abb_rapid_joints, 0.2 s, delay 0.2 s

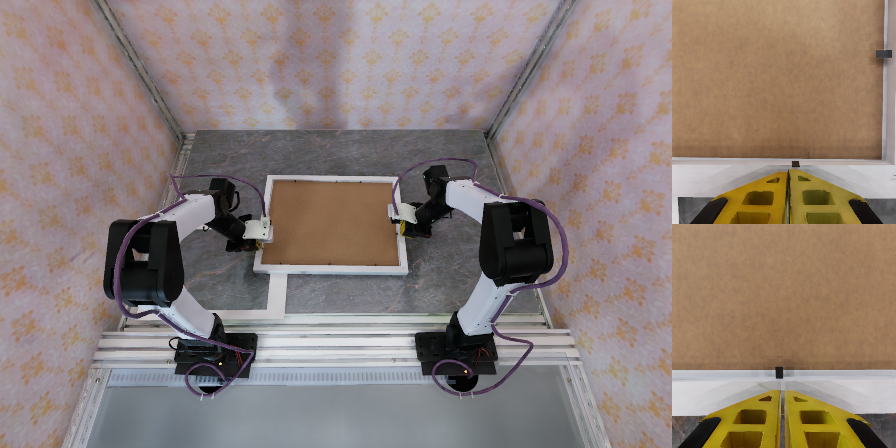R joints 5 105 65 -46 -24 -81, 321 -204 38, 2 41 -91, 100 -4 0, 0. L joints 1 96 55 -48 24 90, 276 227 42, 0 -41 -91, -100 2 -1, 0. Camera -112 3 852, 49 0 -87, 0 -100 0
T_ROB_R: MoveAbsJ [5.4,105.1,64.7,-45.7,-24.0,-81.4], vmax, fine, tool0;
T_ROB_R: g_MoveTo 0.0;
T_ROB_L: MoveAbsJ [1.5,96.4,55.3,-47.5,24.3,89.6], vmax, fine, tool0;
T_ROB_L: g_MoveTo 0.0;

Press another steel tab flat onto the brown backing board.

T_ROB_R: MoveAbsJ [7.6,105.0,65.1,-45.4,-23.9,-78.4], vmax, fine, tool0;
T_ROB_L: MoveAbsJ [-0.6,96.9,55.8,-47.8,24.4,86.6], vmax, fine, tool0;
